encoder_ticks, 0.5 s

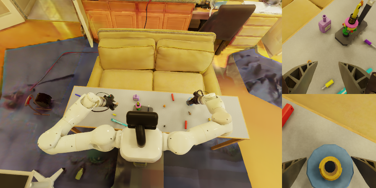R joints 14 -22 -56 -68 79 13 32, 485 -455 253, 43 25 -87, 50 -87 0, 81. L joints 13 13 -2 -127 -56 37 -35, 344 238 394, 34 -44 -83, -80 -60 0, 39. Camera -164 -8 1500, 49 3 -87, 6 -100 0
2207,1797,1407,1270,2946,2198,2410,81,2201,2199,2021,600,1407,2474,1647,39

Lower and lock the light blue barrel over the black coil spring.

2208,1800,1408,1265,2947,2198,2403,21,2201,2199,2021,600,1407,2474,1647,40
